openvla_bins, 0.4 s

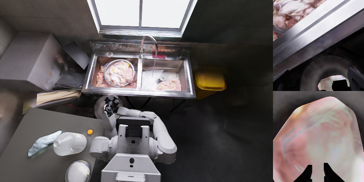R -337 251 1529, -49 11 86, 35 -88 32, 15. L -242 77 1199, 6 -48 87, 81 54 24, 89. Camera 1124, 0 -40 -91

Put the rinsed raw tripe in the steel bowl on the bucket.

128 131 133 128 128 128 0 128 128 128 128 128 128 253
